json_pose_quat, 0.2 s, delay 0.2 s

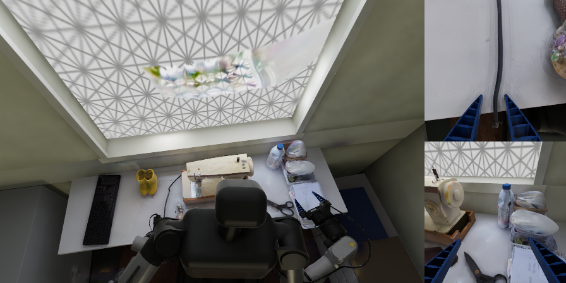R 242 -407 260, 88 39 -28, 40 -92 -2, 101. L 87 357 22, 39 2 -92, 5 -100 0, 31. Camera -143 34 1422, 52 3 -85, 3 -100 -2
{"right": {"position": [0.242, -0.407, 0.260], "rotation": [0.130, -0.785, -0.160, -0.584], "gripper": 0.101}, "left": {"position": [0.087, 0.357, 0.022], "rotation": [0.006, -0.980, -0.024, -0.197], "gripper": 0.031}}

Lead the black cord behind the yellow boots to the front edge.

{"left": {"position": [0.087, 0.357, 0.020], "rotation": [0.007, -0.980, -0.027, -0.199], "gripper": 0.000}}
